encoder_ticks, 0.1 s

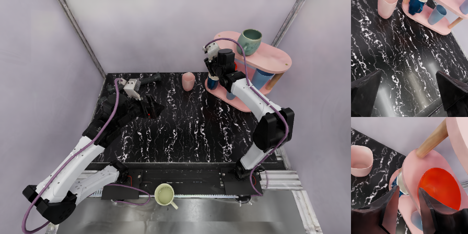R joints 18 98 87 -10 11 -23, 510 -190 290, 93 10 -34, 25 -87 43, 32. L joints -34 50 55 -22 3 -24, 246 115 311, 76 -57 -29, -44 -80 41, 87. Camera -136 21 855, 51 0 -86, -2 -100 -2
2248,3163,3038,1938,2169,1788,32,1663,2617,2674,1793,2077,1770,87

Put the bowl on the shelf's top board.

2241,3206,3061,1981,2205,1768,32,1663,2617,2674,1793,2077,1770,87
